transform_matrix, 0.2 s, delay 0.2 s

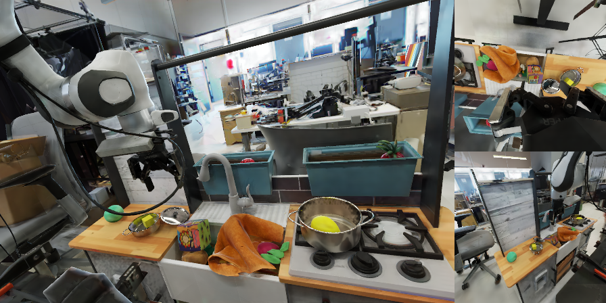R 596 0 289, 4 -2 -100, -16 99 -3, 89. Camera 188 -407 537, 85 42 -31, 38 -90 -20
matrix: -0.986 -0.162 0.042 0.596 -0.163 0.986 -0.023 0.000 -0.038 -0.030 -0.999 0.289; gripper: 0.089

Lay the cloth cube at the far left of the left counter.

matrix: -0.987 -0.153 0.046 0.627 -0.154 0.988 -0.032 0.000 -0.041 -0.038 -0.998 0.230
